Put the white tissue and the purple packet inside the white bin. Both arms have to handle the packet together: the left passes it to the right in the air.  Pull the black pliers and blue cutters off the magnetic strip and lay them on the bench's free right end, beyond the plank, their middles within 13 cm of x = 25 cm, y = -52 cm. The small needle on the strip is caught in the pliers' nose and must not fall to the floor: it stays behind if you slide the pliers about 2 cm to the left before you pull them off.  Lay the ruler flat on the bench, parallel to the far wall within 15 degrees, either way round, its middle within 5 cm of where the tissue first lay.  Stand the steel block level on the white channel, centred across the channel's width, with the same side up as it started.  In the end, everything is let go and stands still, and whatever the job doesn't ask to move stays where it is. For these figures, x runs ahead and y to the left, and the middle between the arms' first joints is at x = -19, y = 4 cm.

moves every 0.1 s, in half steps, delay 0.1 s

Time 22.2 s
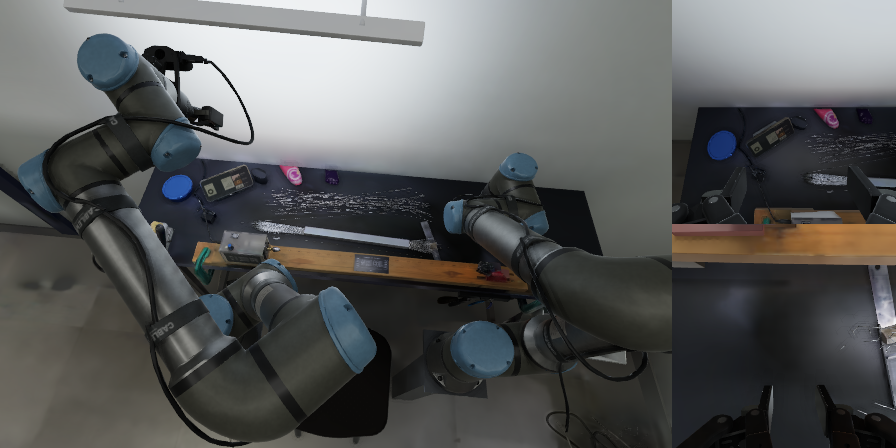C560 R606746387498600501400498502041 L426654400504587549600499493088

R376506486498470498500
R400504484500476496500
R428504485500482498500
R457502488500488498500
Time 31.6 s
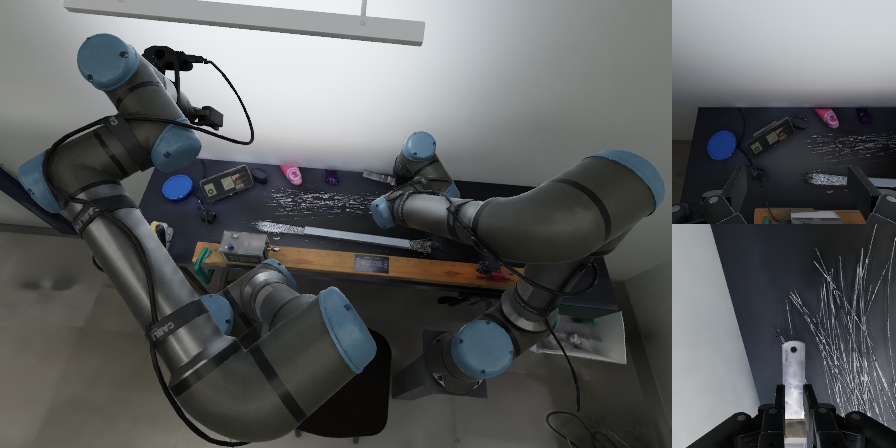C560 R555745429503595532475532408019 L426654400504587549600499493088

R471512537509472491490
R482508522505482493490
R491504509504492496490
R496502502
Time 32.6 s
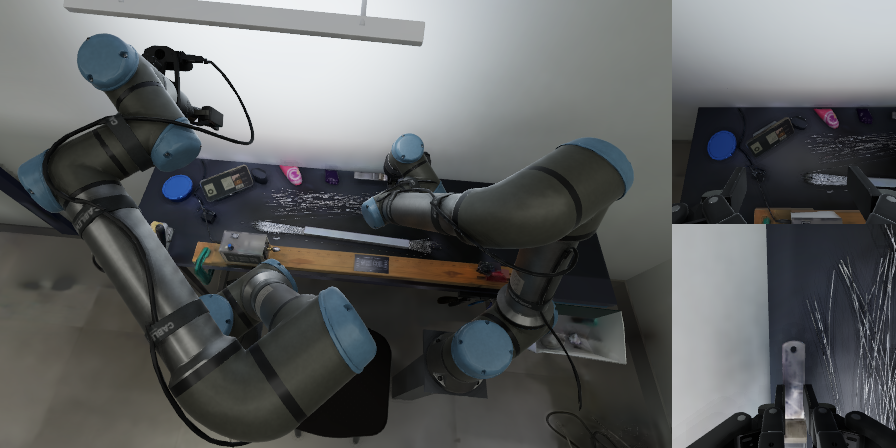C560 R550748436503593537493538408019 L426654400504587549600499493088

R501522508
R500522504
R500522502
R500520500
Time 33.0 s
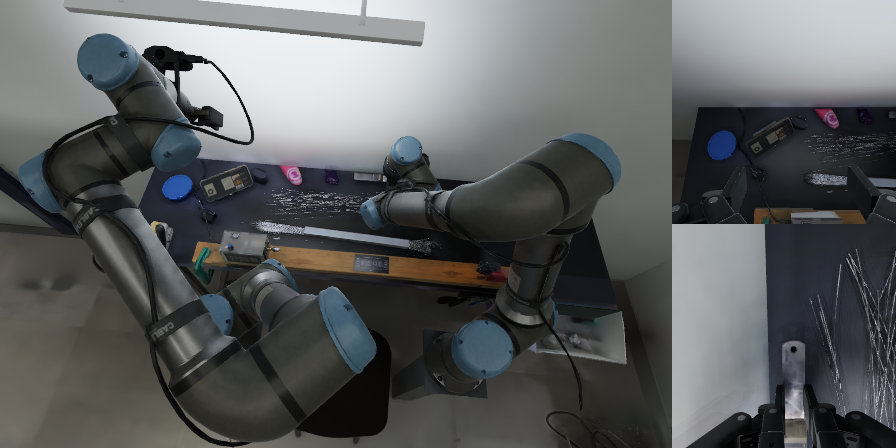C560 R550752437503593538493538408019 L426654400504587549600499493088

R502518498
R502512498
R502508498
R500504500498500500516
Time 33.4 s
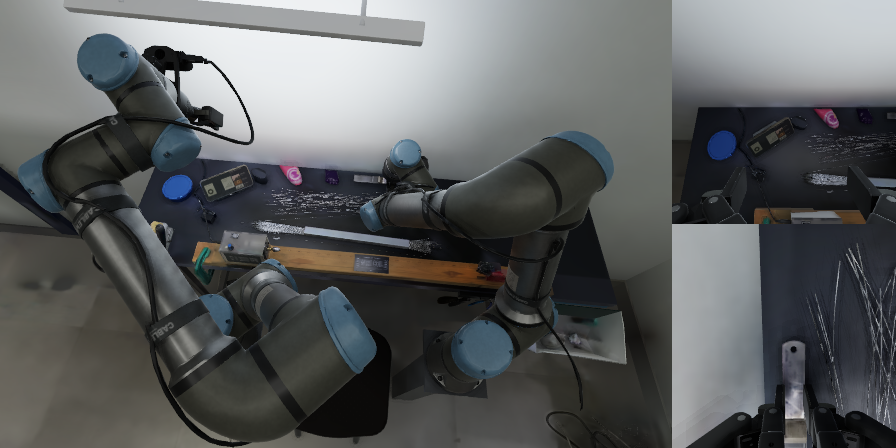C560 R550754437503593538493538408019 L426654400504587549600499493088

R500502500498500500516
R500502500500500500516
R500500500500500500509
R502500500
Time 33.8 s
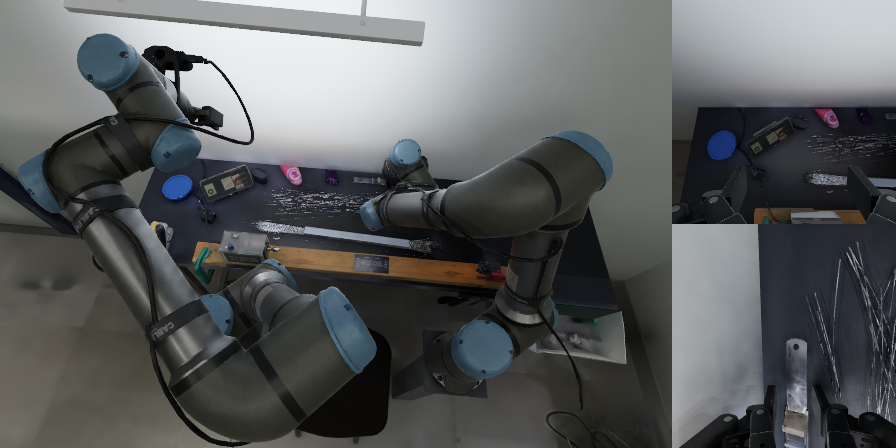C560 R550754437503593537493537408034 L426654400504587549600499493088

hold
hold
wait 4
R500488496
R499476494
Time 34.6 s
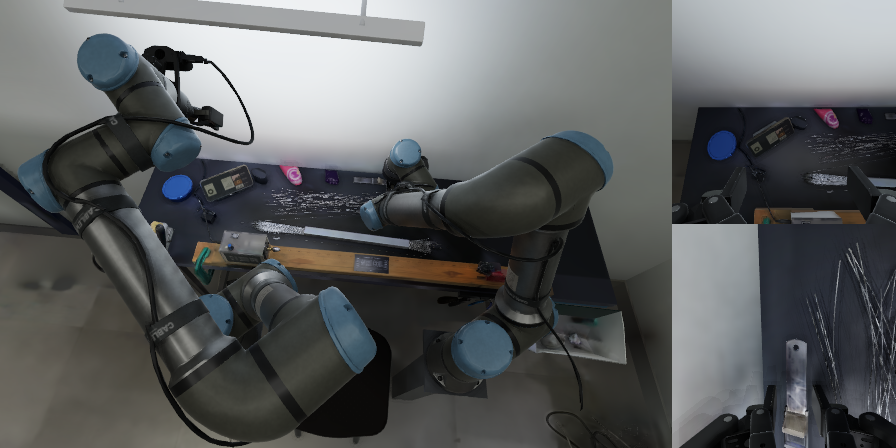C560 R550754437503593537493537407034 L426654400504587549600499493088

R498448480498506504500
R495428470497510506500
R493430467491520513500
R491450471487524515500
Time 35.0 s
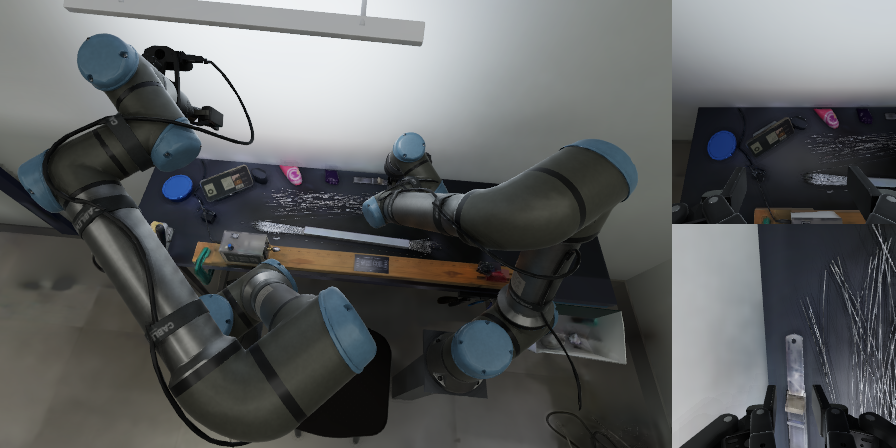C560 R550745434502593536488536407034 L426654400504587549600499493088

R492466477486532521500
R492468477486534521500
R492470479484536522500
R490472479484534522500
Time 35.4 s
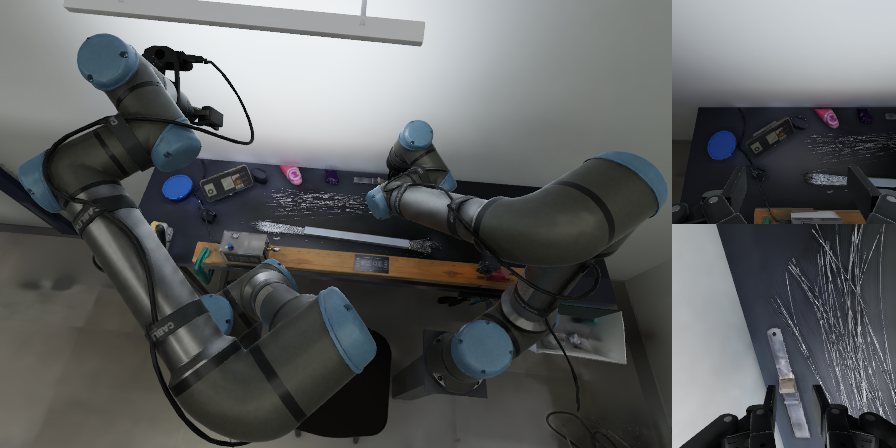C560 R548738429497596527467525409034 L426654400504587549600499493088

R492472479484534522500
R492472477484534524500
R492470479484536522500
R492472479484536522500
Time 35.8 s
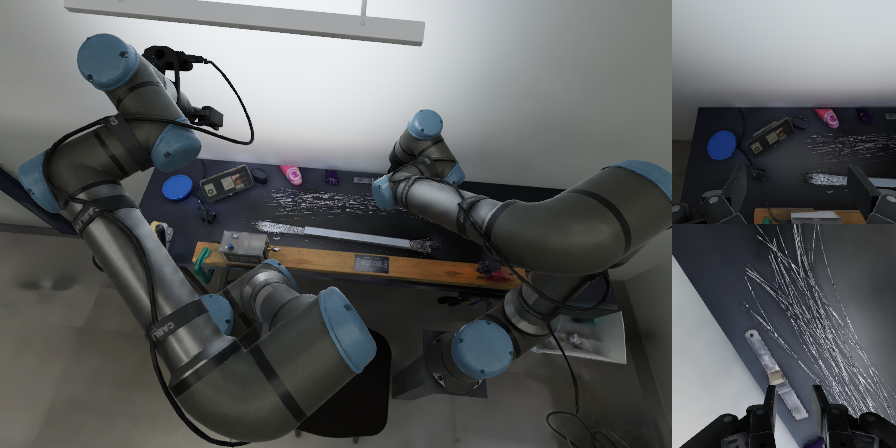C560 R547733425488597519446510417034 L426654400504587549600499493088

R492470479486536521500
R492470479484534524500
R492470479484534522500
R492474479484534522500
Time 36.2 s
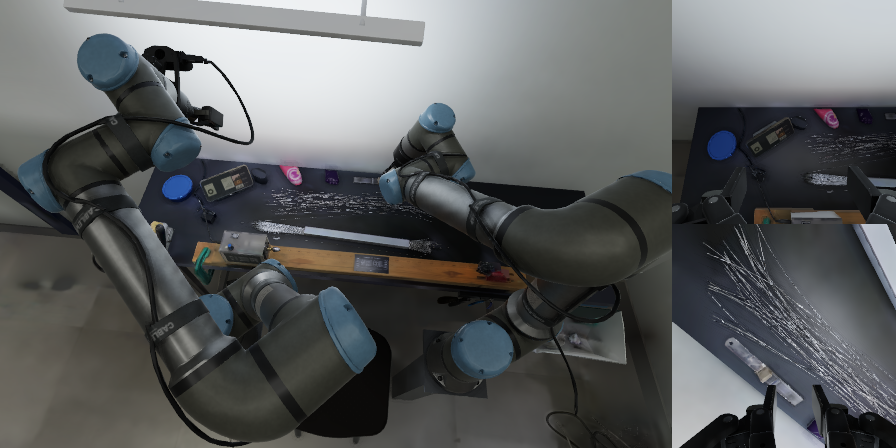C560 R545728421478597513428493431034 L426654400504587549600499493088

R490472479484536522505
R492472477484536522505
R492472477484534522505
R492472477484534522500
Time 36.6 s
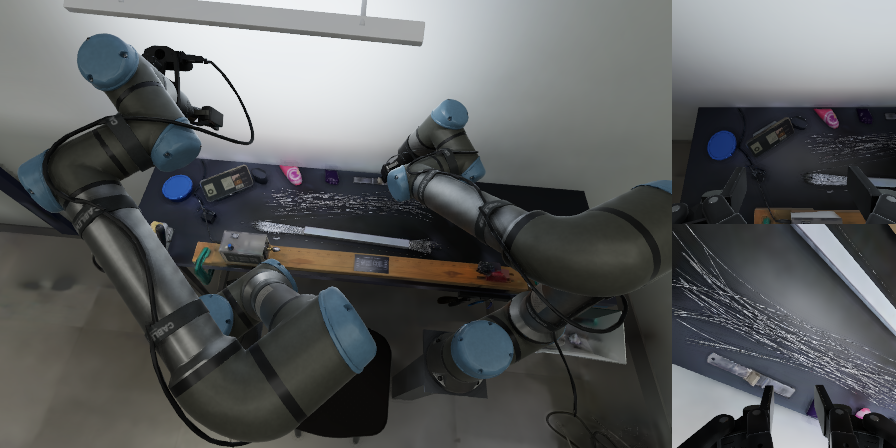C560 R544724418469594510418478447039 L426654400504587549600499493088

R492472479484534524500
R492472479484536522500
R492472479484536522500
R492472479484536522500
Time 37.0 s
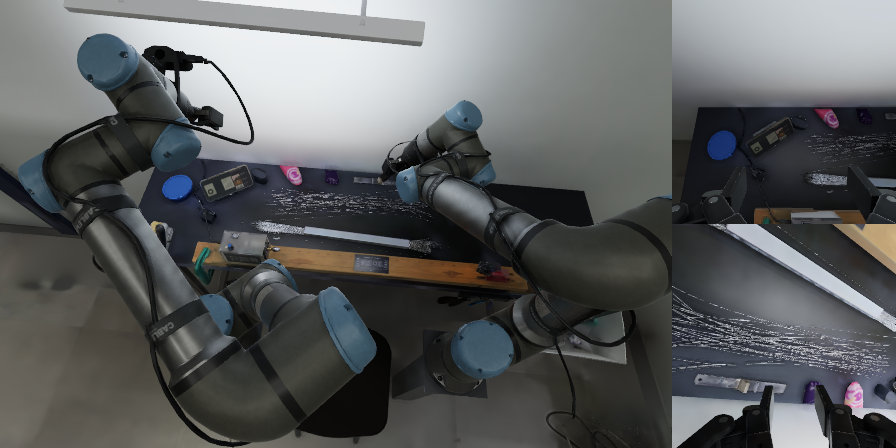C560 R542718413457590509413461471039 L426654400504587549600499493088

R492472479484534524500
R492472479484534522500
R492472479484534522500
R492472479484536522500
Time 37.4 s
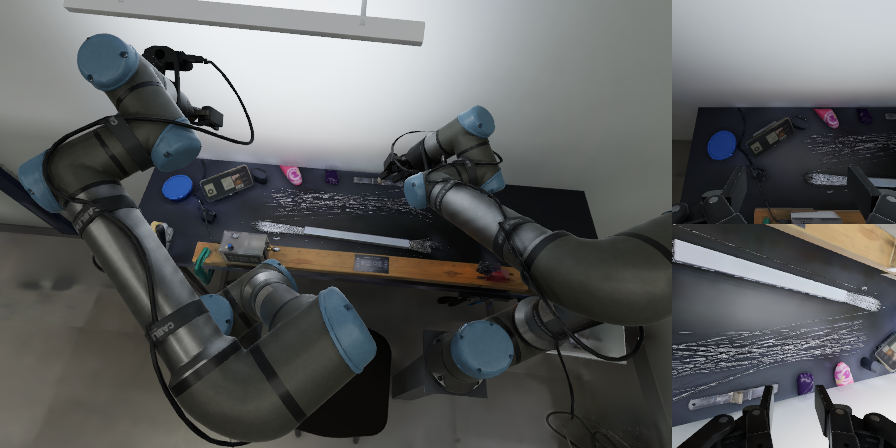C560 R541713409447584511416447494039 L426654400504587549600499493088

R494472478484536522500
R492472479484534522500
R497482486489522515500
R497494492495510507500
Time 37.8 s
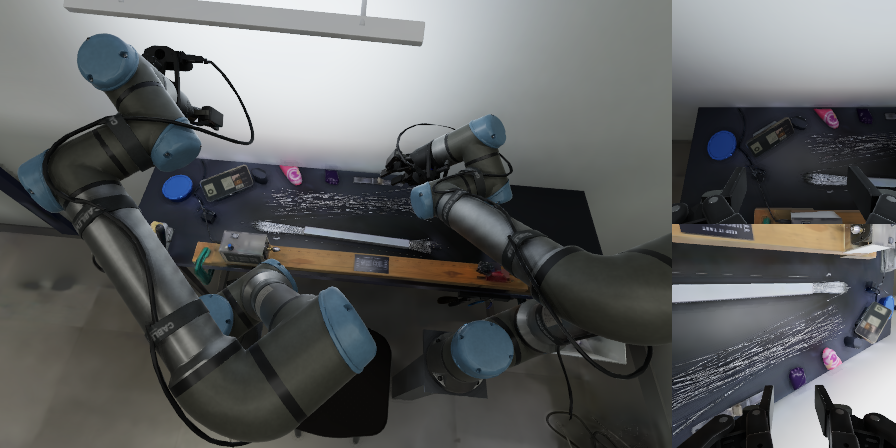C560 R539708406439578515423438515039 L426654400504587549600499493088

hold
hold
hold
hold
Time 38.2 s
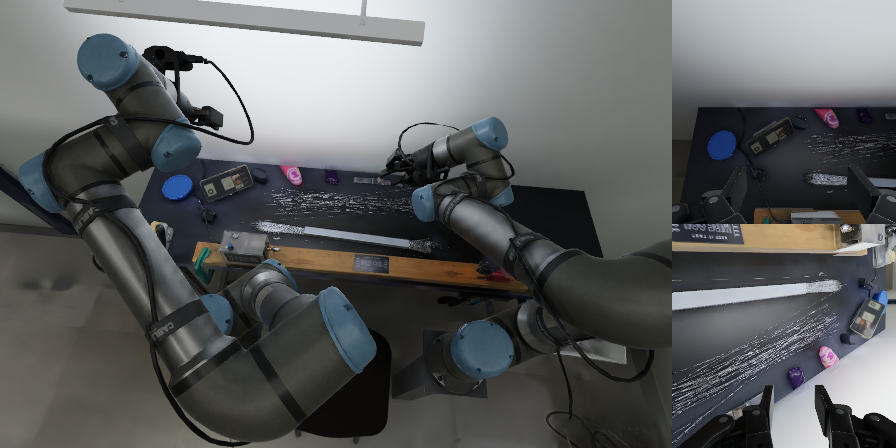C560 R539707405438577516426436520039 L426654400504587549600499493088

L498502502500502500500
L497510508498508504500
L494522519497516506500
L491536529493526511500
L488548539491536515500
L489560547490544517500
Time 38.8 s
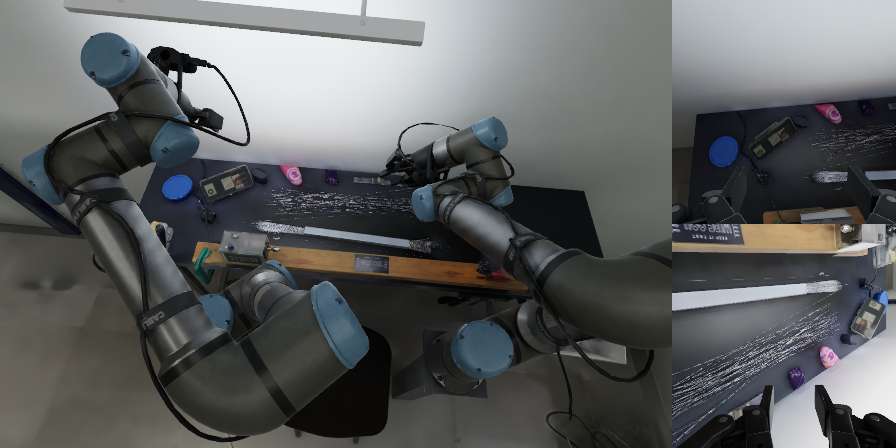C560 R539707405438577516426436520039 L425658404505588546598504482088

L491572553488552519500
L496584559488558521500
L500594562486564523500
L506604562486568523500
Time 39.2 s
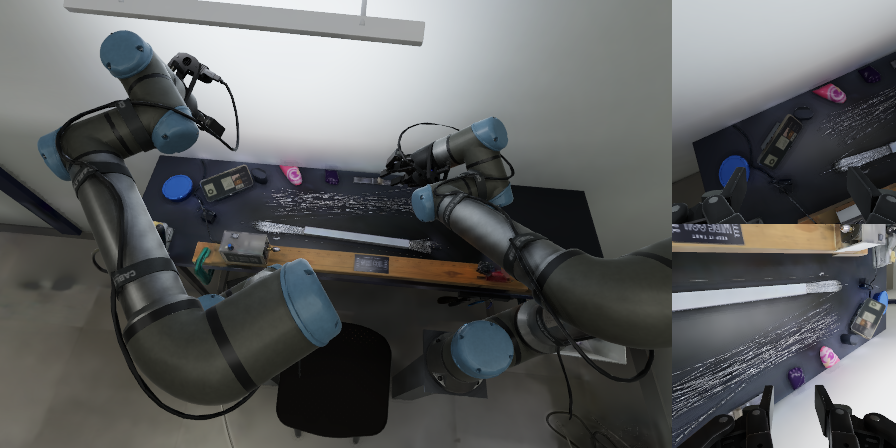C560 R539707405438577516426436520039 L424671413508592538586513450088

L512614561486572521500
L518622559486574521500
L524628556486576521500
L531630549486576521500
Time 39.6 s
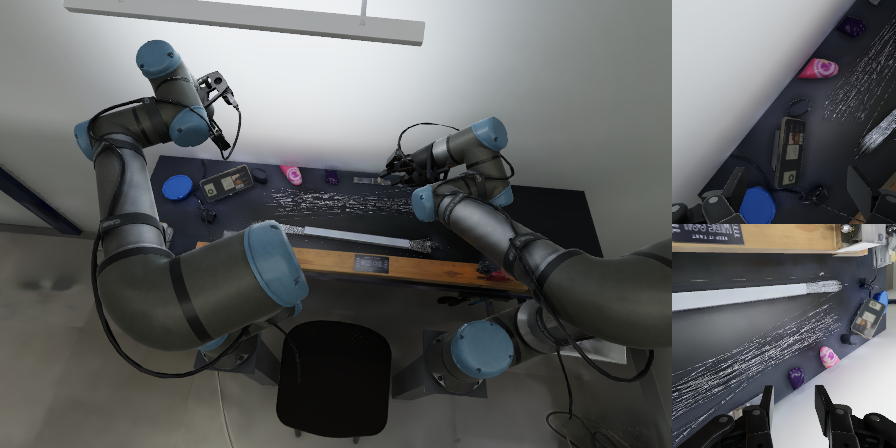C560 R539707405438577516426436520039 L426691424509596526553517417088

L536632543486576517500
L540630534485574515500
L541626528485572515500
L542620520487568515500
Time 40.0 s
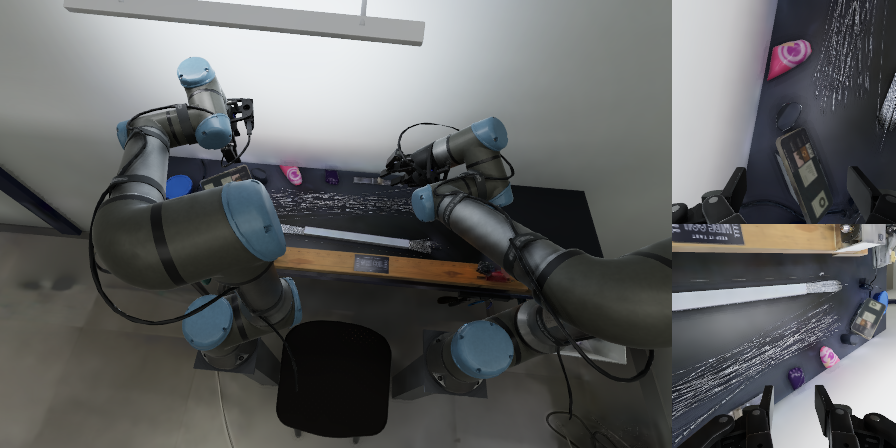C560 R539707405438577516426436520039 L432714432507599513507513401088

L540612514487564513500
L537600506489556509500
L532586503489548507500
L528570501492538505500
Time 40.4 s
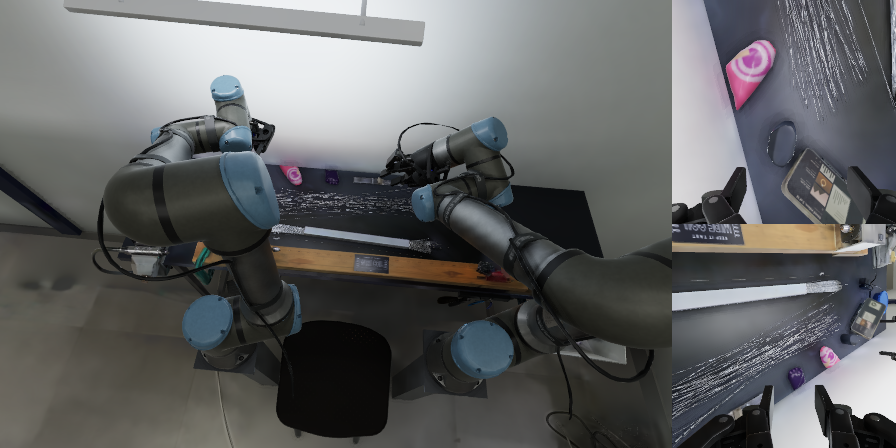C560 R539707405438577516426436520039 L439734434502600504469505405088

L520552500494530505500
L514534501496518502500
L506516499498508502500
L502506500
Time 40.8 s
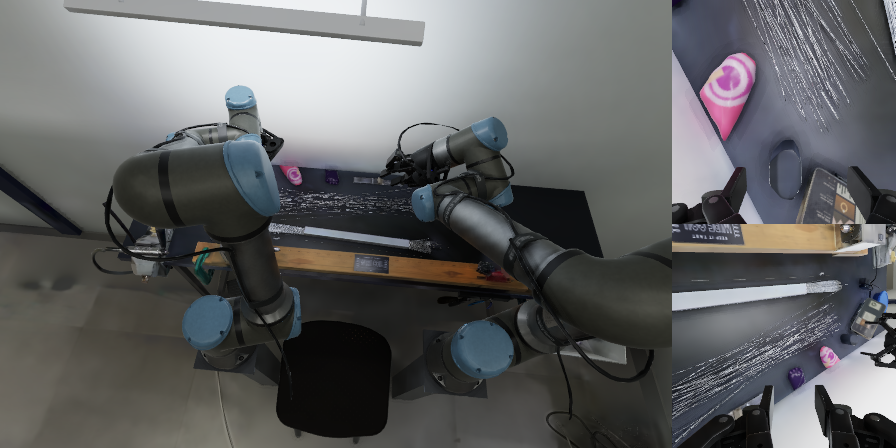C560 R539707405438577516426436520039 L442742434500600500453500412088

hold
hold
hold
hold
L503508506500500500469
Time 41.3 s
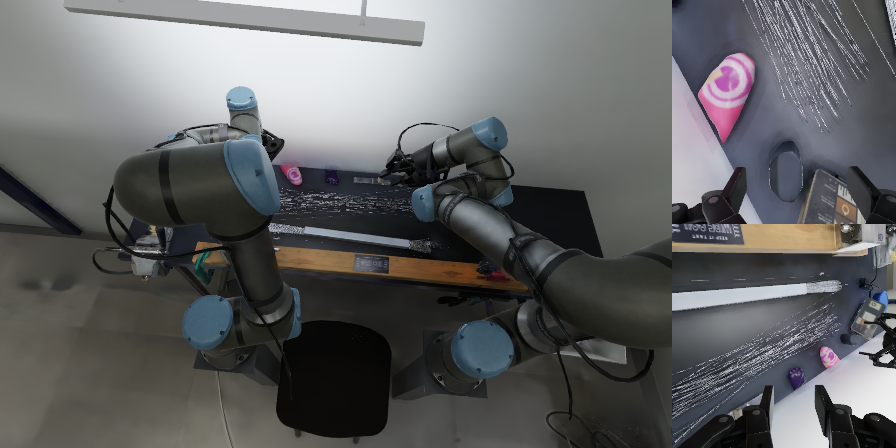C560 R539707405438577516426436520039 L442743434500600500453500412088

L503518510500500500469
L503528514500500500470
L503530512500500500485
L503530508
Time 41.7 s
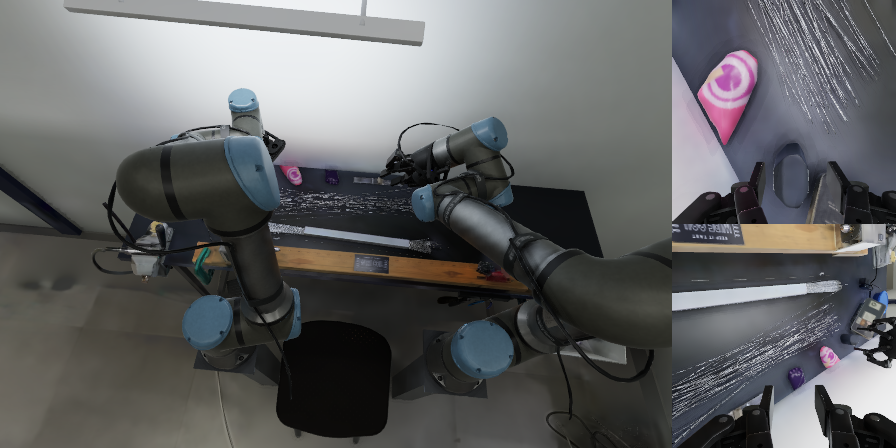C560 R539707405438577516426436520039 L443746436500600500453500412057

L501528506
L500530502
L500530500
L500526498
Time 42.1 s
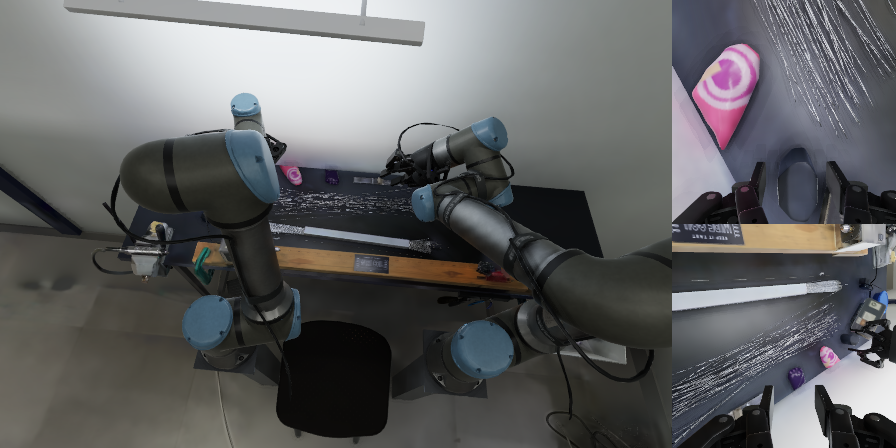C560 R539707405438577516426436520039 L443751437500600501453501412057

L500520500
L500512500
L500508500
L500504498498500500460
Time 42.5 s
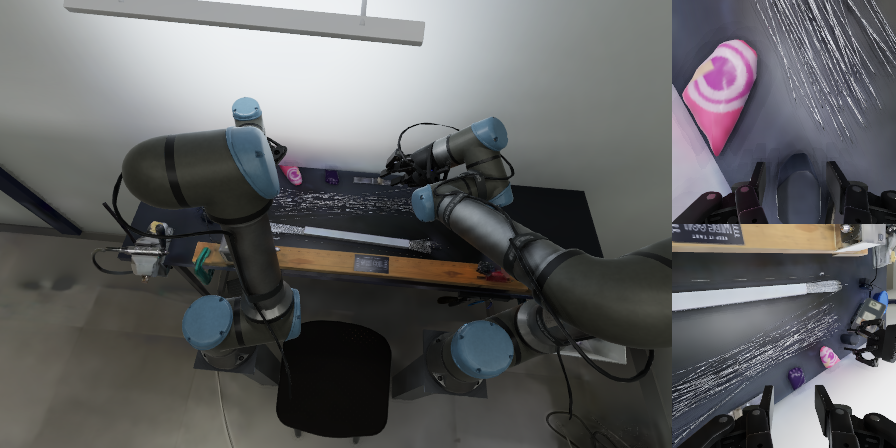C560 R539707405438577516426436520039 L443754437500600501453500412057

L500504498498500500460
L500502498500500500460
L500502500500500500460
L500502500500500500465
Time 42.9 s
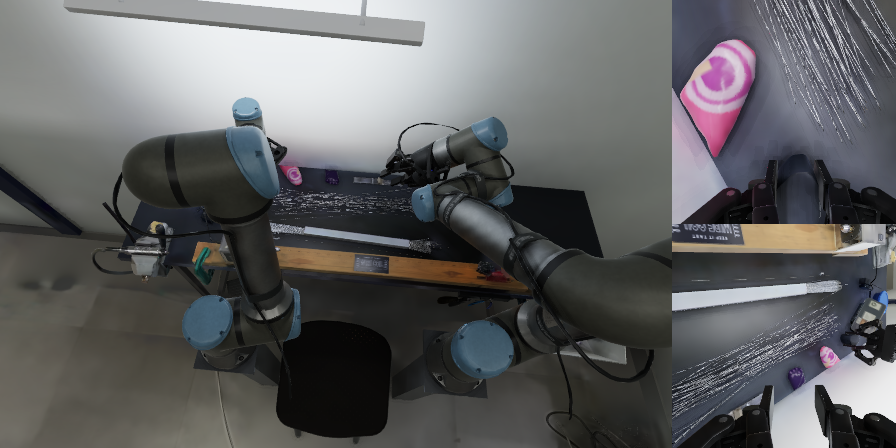C560 R539707405438577516426436520039 L443754437500600500453500412036

L502502500498500500465
L502502500500500500465
hold
hold
